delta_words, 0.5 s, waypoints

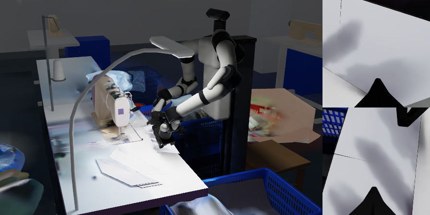R -4 803 1760, 16 75 -64, -89 -17 -42, 0. L 1 805 1658, -17 89 42, 43 45 -78, 0. Camera 819, 0 34 94, 100 0 0

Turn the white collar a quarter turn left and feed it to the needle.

R left 16 down 3 near 2 tipaway 1 ccw 9 tipleft 15 L right 19 down 5 away 6 tipaway 7 ccw 15 tipright 7
